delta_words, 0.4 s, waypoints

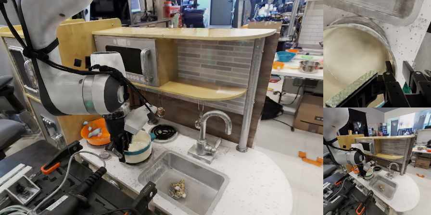R -154 444 496, -1 100 -1, -36 -1 -93, 22. Camera 502, -3 47 88, 100 6 0

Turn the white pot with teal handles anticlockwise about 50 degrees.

R right 5 up 9 away 6 tipright 1 close 1
